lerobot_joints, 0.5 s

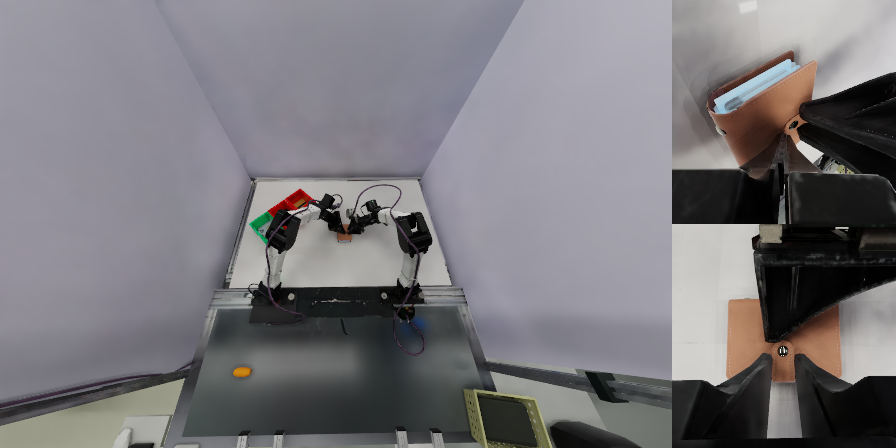R joints 17 114 68 -22 -56 -62, 343 -66 41, -5 86 -51, 100 4 -4, 19. L joints -32 127 89 -28 36 -41, 341 -37 35, -2 -67 -74, 4 -74 67, 0. Camera -162 13 954, 51 -1 -86, -1 -100 0
{"right_j1.pos": 16.9, "right_j2.pos": 113.9, "right_j3.pos": 68.1, "right_j4.pos": -22.2, "right_j5.pos": -56.2, "right_j6.pos": -61.7, "right_grip.pos": 22, "left_j1.pos": -31.6, "left_j2.pos": 127.1, "left_j3.pos": 89.1, "left_j4.pos": -27.7, "left_j5.pos": 35.8, "left_j6.pos": -41.1, "left_grip.pos": 0}

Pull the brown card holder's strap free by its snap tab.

{"right_j1.pos": 15.4, "right_j2.pos": 113.1, "right_j3.pos": 66.4, "right_j4.pos": -18.7, "right_j5.pos": -62.3, "right_j6.pos": -61.5, "right_grip.pos": 0, "left_j1.pos": -31.3, "left_j2.pos": 128.2, "left_j3.pos": 87.0, "left_j4.pos": -28.2, "left_j5.pos": 32.4, "left_j6.pos": -40.2, "left_grip.pos": 0}
